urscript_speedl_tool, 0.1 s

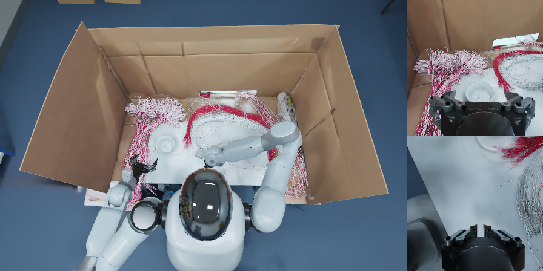R 12 1328 303, -11 99 4, 46 1 89, 14. L -307 1164 330, 25 56 79, 95 1 -30, 101. Camera 1393, 0 93 36, 100 0 0

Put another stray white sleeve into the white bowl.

speedl(in_tool([-0.204, -0.016, 0.072, 0.03, -0.39, -0.30]), a=5) # right
rq_move(219) # right
speedl(in_tool([0.000, 0.000, 0.000, 0.00, 0.00, 0.00]), a=5) # left
rq_move(0) # left
